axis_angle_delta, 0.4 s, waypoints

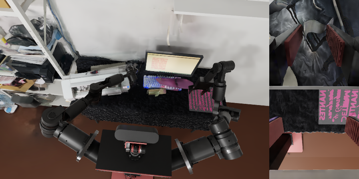R 446 -431 213, 2 1 -100, 0 -100 -1, 86. L 752 70 40, 58 -7 -81, -39 -90 -21, 36. Camera -160 6 1352, 46 3 -89, 9 -100 2

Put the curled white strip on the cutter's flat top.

left position: -0.1 -0.2 -0.1; rotation: -0.43 0.00 -0.90 0.2; gripper: 2.6
